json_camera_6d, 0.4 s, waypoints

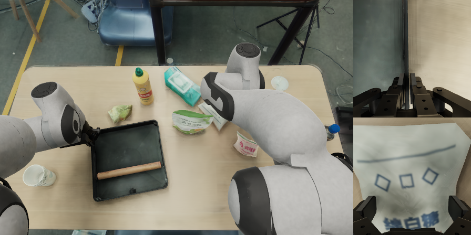R 209 -64 948, 1 40 92, 63 71 -32, 85. L -338 97 886, 5 53 85, -98 18 -5, 6. Camera 893, -2 -38 -93
{"right": {"position": [0.209, -0.064, 0.948], "rotation": [0.780, -0.578, 0.240, 0.626, 0.711, -0.321], "gripper": 0.085}, "left": {"position": [-0.338, 0.097, 0.886], "rotation": [0.185, 0.828, -0.529, -0.981, 0.184, -0.054], "gripper": 0.006}}

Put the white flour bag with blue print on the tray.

{"right": {"position": [0.208, -0.060, 0.963], "rotation": [0.775, -0.589, 0.228, 0.631, 0.712, -0.308], "gripper": 0.085}, "left": {"position": [-0.339, 0.097, 0.886], "rotation": [0.176, 0.830, -0.530, -0.983, 0.174, -0.055], "gripper": 0.000}}
